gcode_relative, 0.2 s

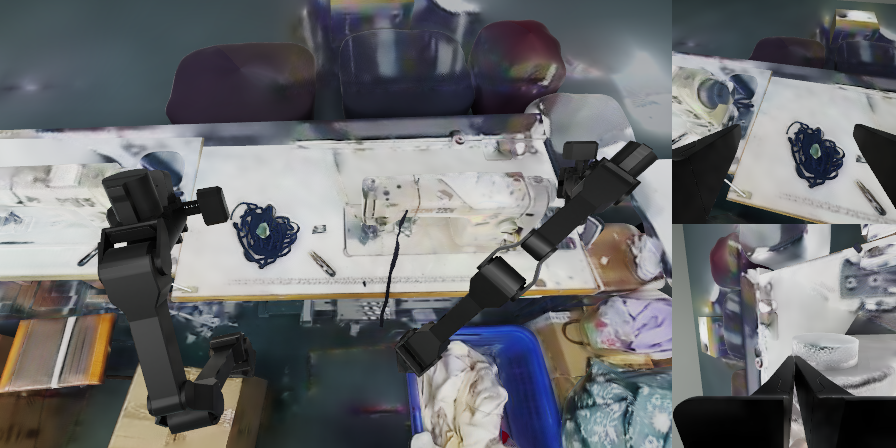R 373 -587 241, 65 -19 -74, -75 1 -66, 0. L 244 254 405, 79 15 -59, 19 -98 0, 86. Camera -118 -40 973, 47 1 -88, -2 -100 -2

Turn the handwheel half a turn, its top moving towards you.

T1 G91 G1 X2.3 Y0.1 Z-3.2
